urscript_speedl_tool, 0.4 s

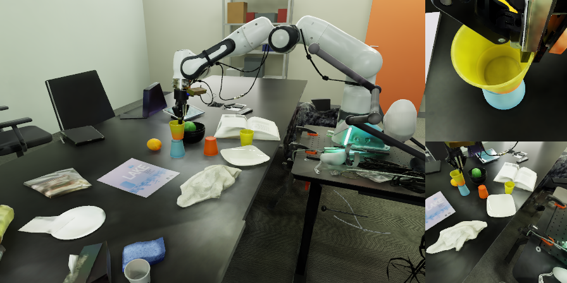R -165 448 1340, -6 99 -12, 42 13 90, 4. Camera 614, 0 38 92, 100 1 0

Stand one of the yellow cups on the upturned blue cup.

speedl(in_tool([0.000, 0.003, 0.027, 0.00, 0.00, 0.00]), a=5)
rq_move(254)
